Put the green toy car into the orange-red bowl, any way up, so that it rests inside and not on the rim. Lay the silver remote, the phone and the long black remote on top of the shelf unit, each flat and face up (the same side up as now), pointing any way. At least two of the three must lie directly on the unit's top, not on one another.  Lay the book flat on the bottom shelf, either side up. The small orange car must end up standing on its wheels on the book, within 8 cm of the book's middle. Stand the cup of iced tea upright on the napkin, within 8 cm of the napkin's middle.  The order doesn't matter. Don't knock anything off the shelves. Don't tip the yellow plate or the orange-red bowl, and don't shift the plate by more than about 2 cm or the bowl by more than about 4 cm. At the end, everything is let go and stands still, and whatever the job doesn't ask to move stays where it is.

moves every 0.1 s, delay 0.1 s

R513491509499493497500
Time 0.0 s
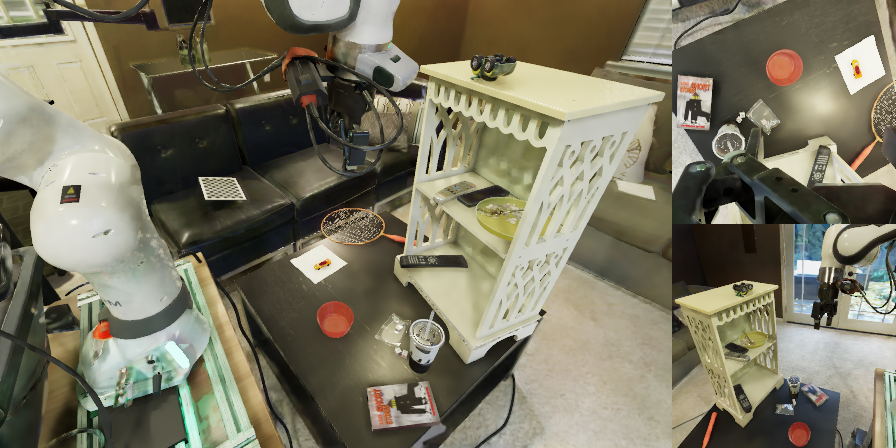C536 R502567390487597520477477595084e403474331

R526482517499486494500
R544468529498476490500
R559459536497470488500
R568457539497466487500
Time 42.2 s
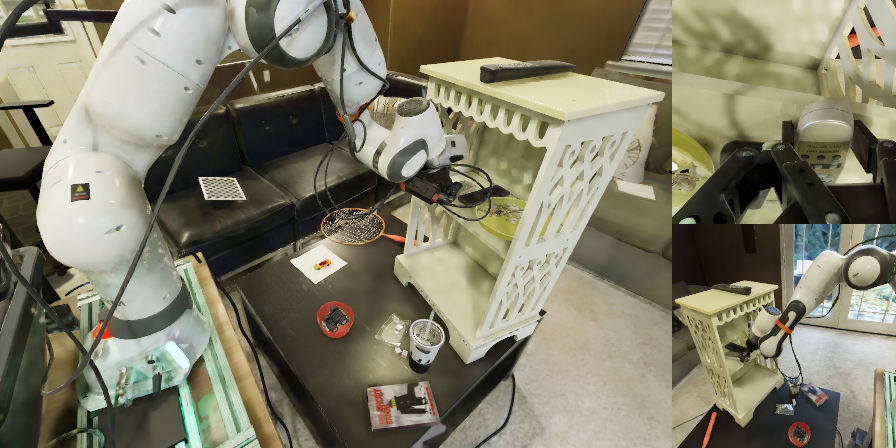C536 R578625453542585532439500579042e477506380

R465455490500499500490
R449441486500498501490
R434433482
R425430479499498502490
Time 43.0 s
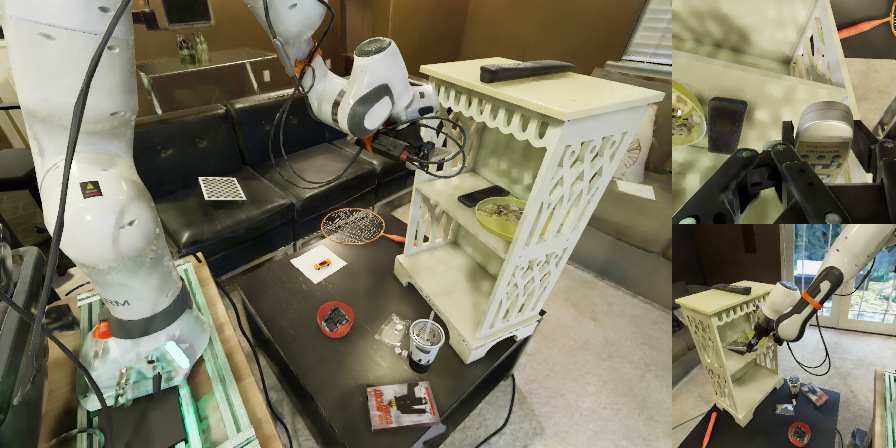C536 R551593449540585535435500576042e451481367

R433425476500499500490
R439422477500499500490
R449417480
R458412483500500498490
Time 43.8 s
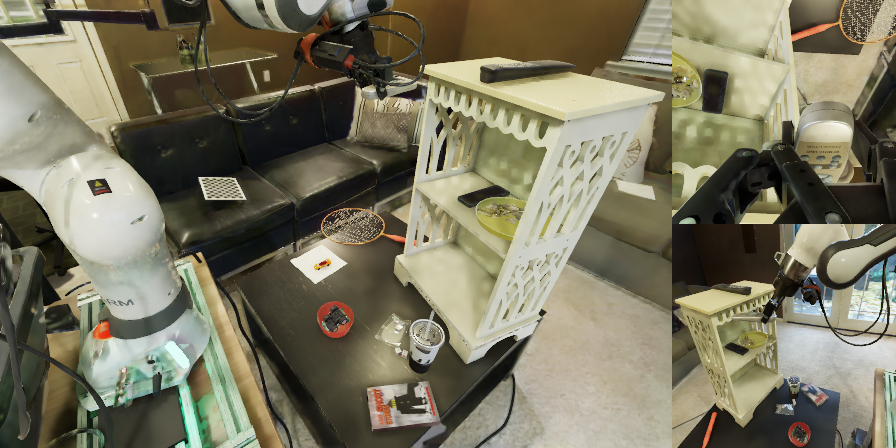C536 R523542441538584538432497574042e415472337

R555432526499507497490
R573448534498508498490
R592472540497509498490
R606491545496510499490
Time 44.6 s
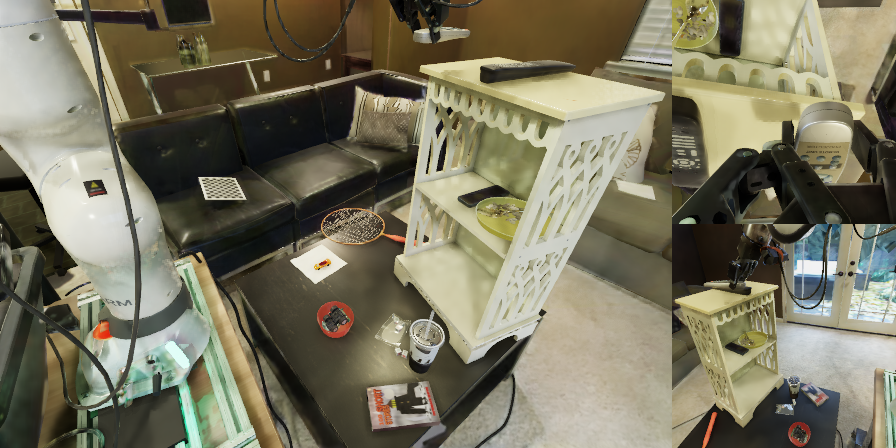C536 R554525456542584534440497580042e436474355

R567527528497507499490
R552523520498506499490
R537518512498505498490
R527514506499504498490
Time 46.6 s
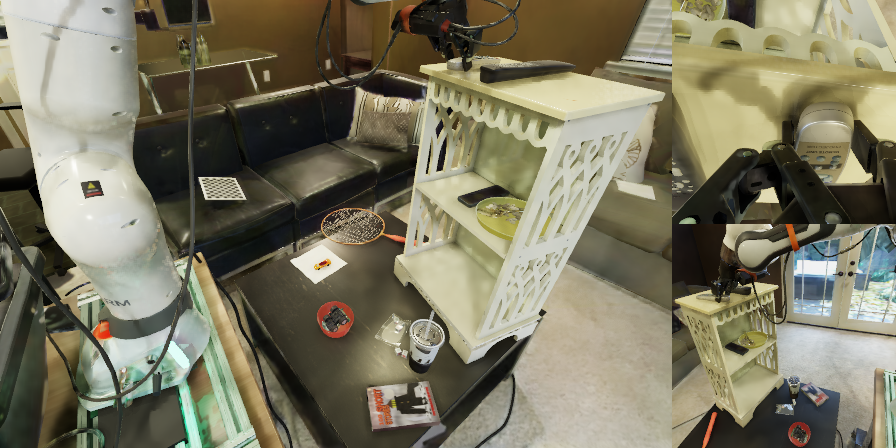C536 R576540465545585529446500584042e454483370

hold
hold
hold
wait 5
R499500499500500501520
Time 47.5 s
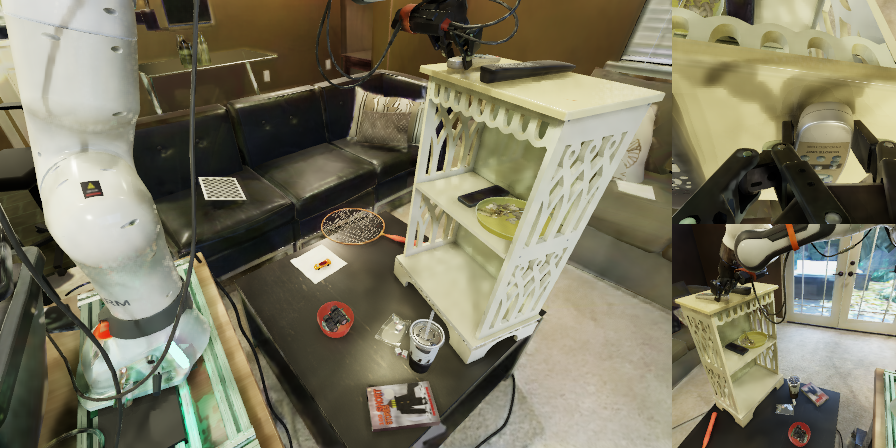C536 R576539465545585529446500584042e454483370

R499500499500500501520
R499499499500500500520
R499500500500499500513
R493485496500500501505
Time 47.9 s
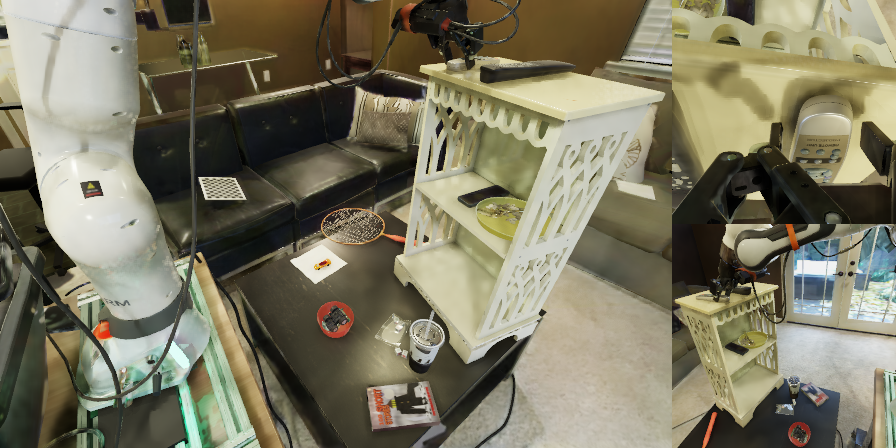C536 R576539465545585529446500584060e454483370

R487470492499502501500
R474461482499505503500
R462457474498509504500
R453473467497512505500
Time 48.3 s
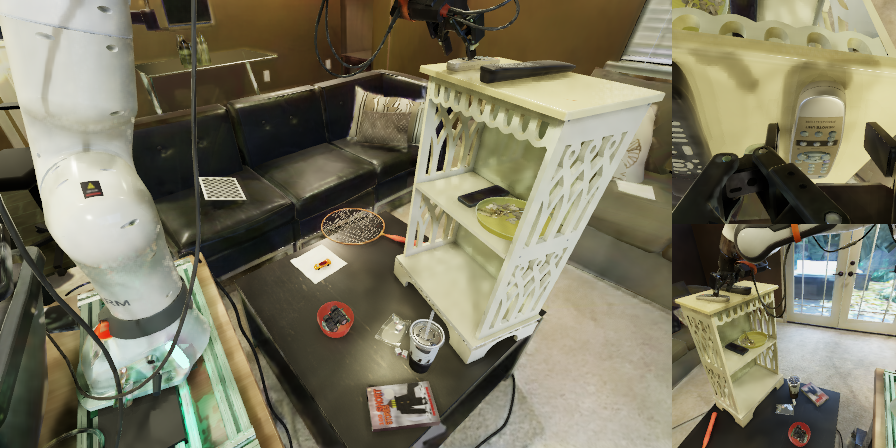C536 R573532463544586527448500585062e452481368

R448490465497514506500
R450520466497514509500
R455543467498514510500
R467567472499513510522
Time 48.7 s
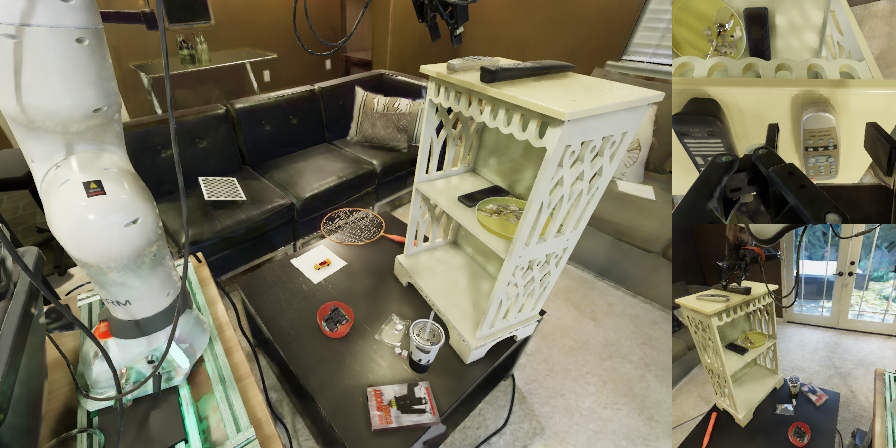C536 R560529454540590518462499592062e444477363

R476582476499512510522
R490590483501512506519
R502591488502512502510
R514591494502512498500
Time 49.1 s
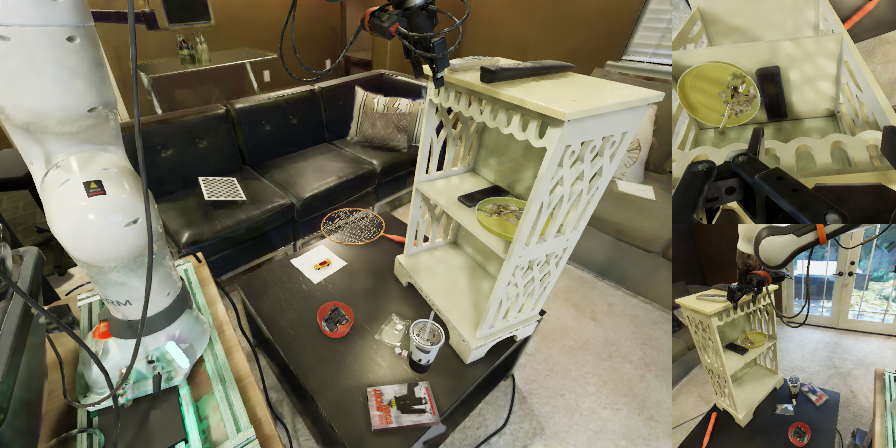C536 R555550448534593512472497596083e444476362

R522591498502512495500
R530589503502513492500
R534587505501513490500
R539584508501514488500
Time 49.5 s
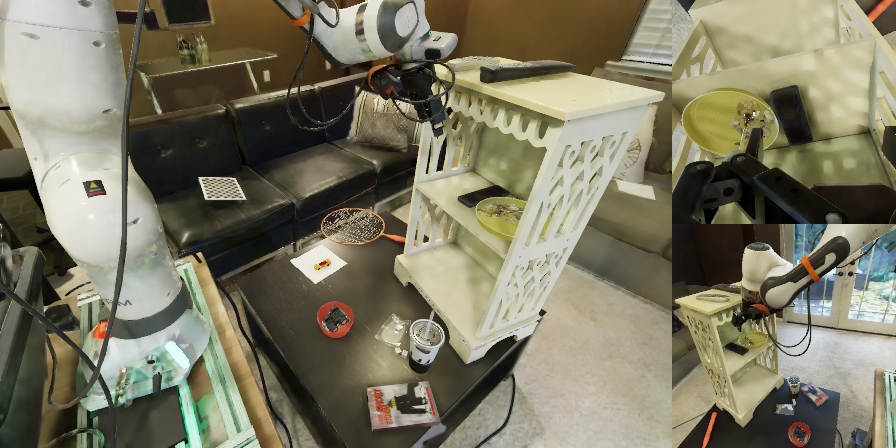C536 R562579446540591506487499599084e452482369

R541582511501514486500
R545577514501513485500
R549574515500512484500
R549564515500510486500
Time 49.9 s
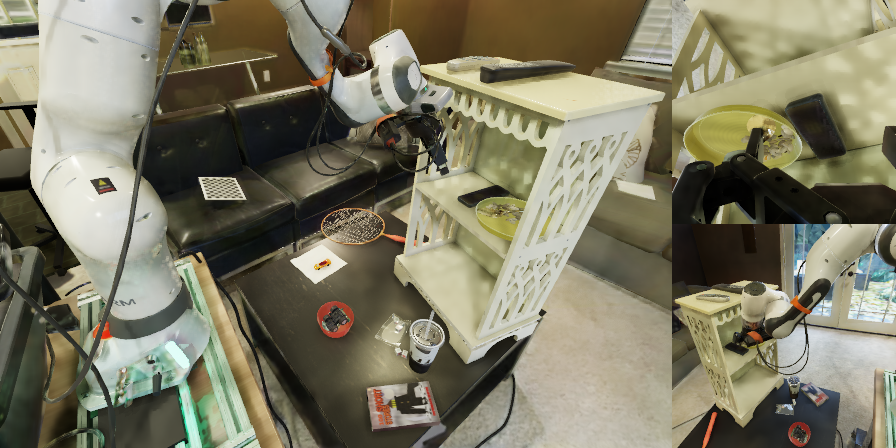C536 R571601446550587499500501600084e460491379

R548555515500508487500
R542540514500504490500
R536528513501502492500
R526514511501500494500
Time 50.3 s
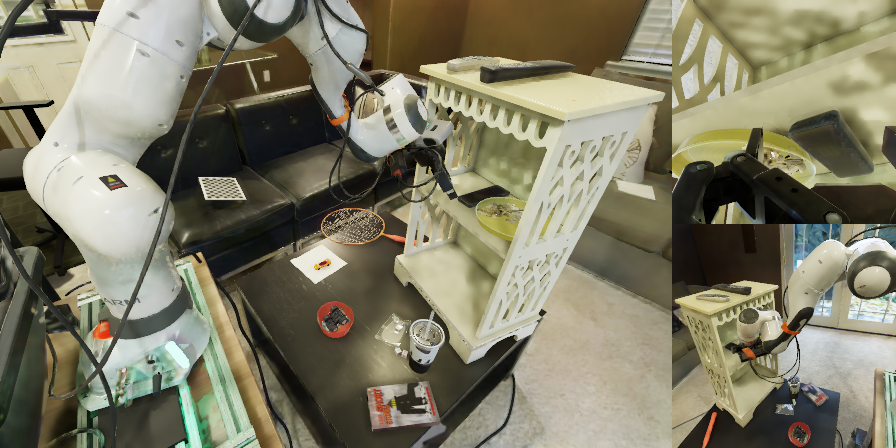C536 R582618448557582493510502599084e467505391

R517504509501499495500
R510499508501498496500
R505497507501498497500
R503497506501498497500
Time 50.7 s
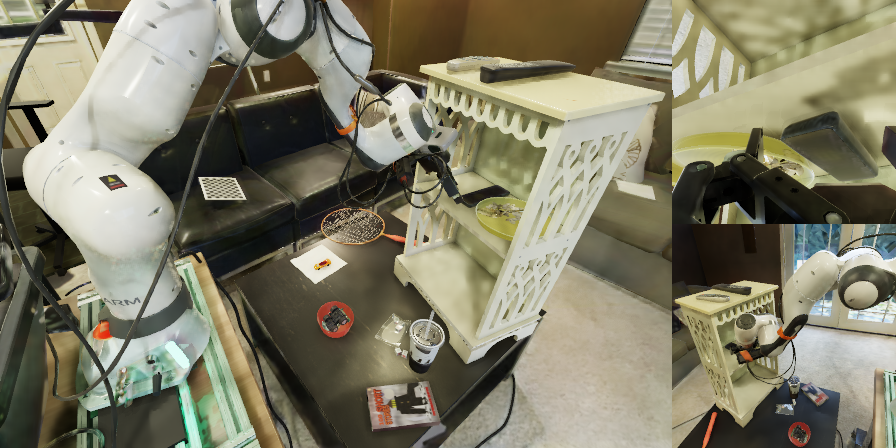C536 R587621449559580492511501599084e469510394

R502498505501498498500
R501499504
R501501502
R500501501
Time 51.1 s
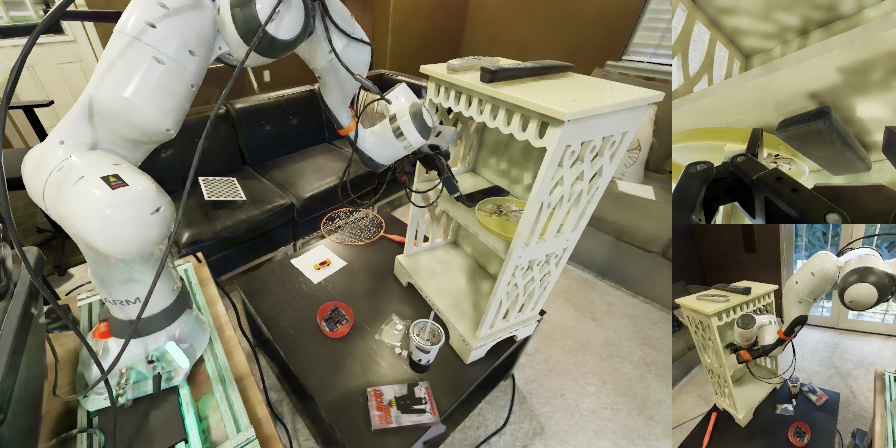C536 R587620450561579494510500600084e469510395

hold
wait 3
R505505499
R509511499500499500500
R515516498
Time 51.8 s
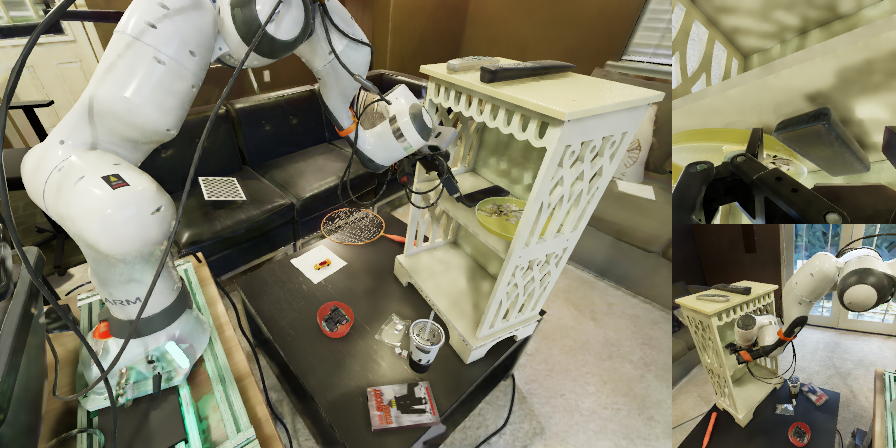C536 R588621450561579494509500600084e469511395

R518519498
R521516498501498500500
R523512499
R517507501
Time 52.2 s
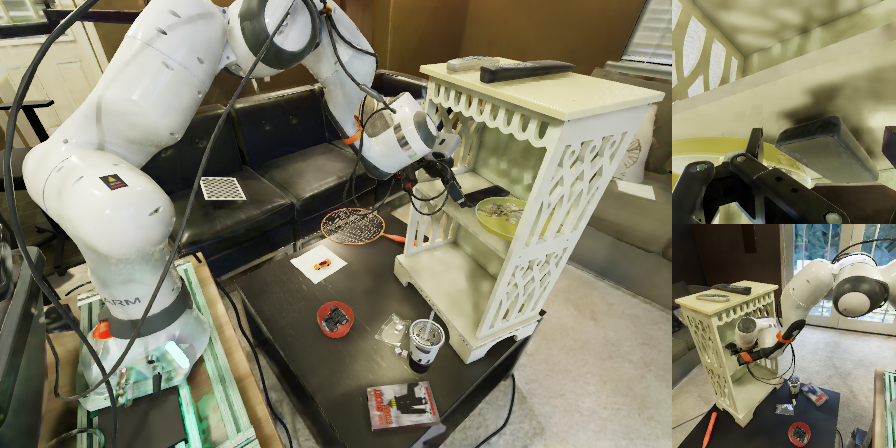C536 R592625449562578494509500600084e472515396

R511504502
R505503503
R502502504
R501502503
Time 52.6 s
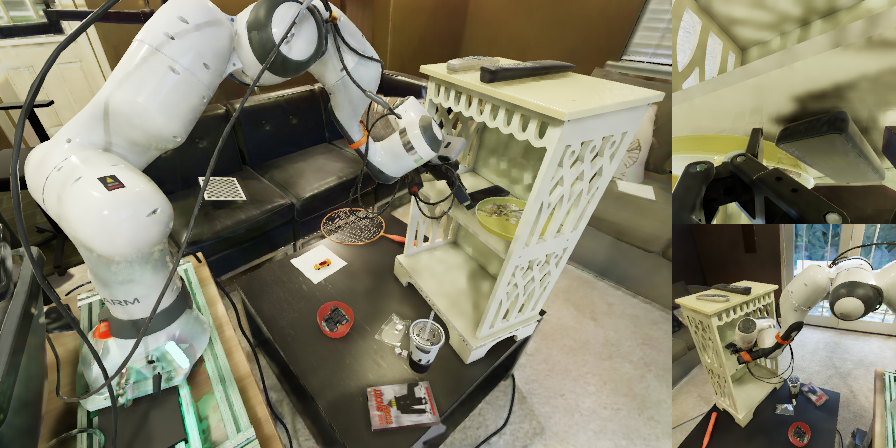C536 R595626449563578495508500600084e474518396

R501502501
hold
hold
R498501504
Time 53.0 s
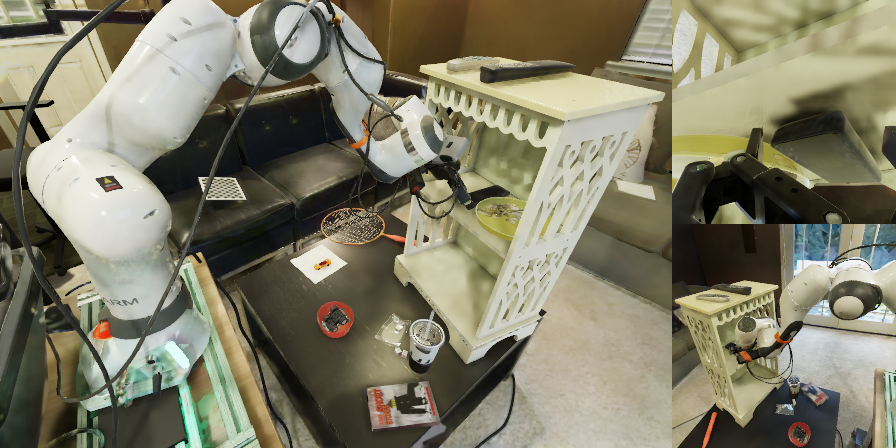C536 R595626449562579496507500600084e474518395

R496501509
R494500513
R494500514
R493500515
